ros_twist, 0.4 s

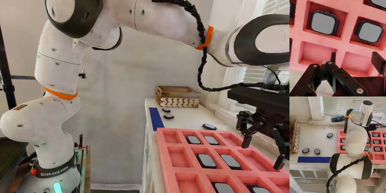R 542 -362 80, 2 2 -100, 11 99 3, 68. Camera 150 -474 286, 39 89 -26, 92 -38 7

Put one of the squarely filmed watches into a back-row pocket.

twist: {linear: {x: 0.060, y: 0.099, z: -0.001}, angular: {x: 0.00, y: 0.00, z: 0.15}}
gripper: {position: 0.067}
